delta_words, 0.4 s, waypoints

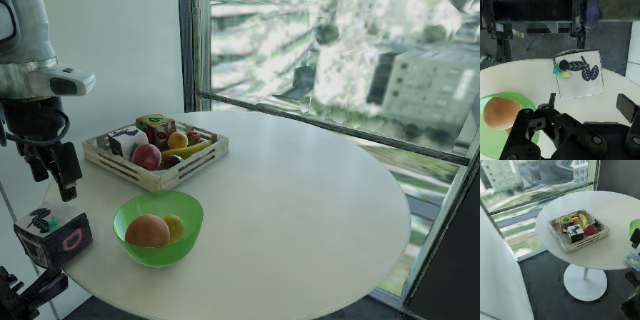R -302 307 417, -2 100 -3, -82 0 57, 88. Camera 430, 2 49 87, 100 -4 0

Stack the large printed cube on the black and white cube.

R left 6 up 2 near 17 tipaway 2 ccw 10 tipright 1 close 1
